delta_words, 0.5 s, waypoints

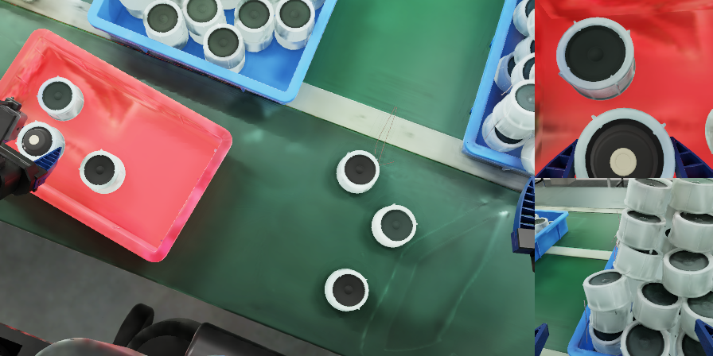R 390 810 114, 7 29 95, 99 5 -9, 102. L -365 993 217, 31 80 51, 86 -1 -51, 62. Camera 1047, 0 99 16, 100 0 0

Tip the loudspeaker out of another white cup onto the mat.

L up 63 away 1 tipaway 0 close 16
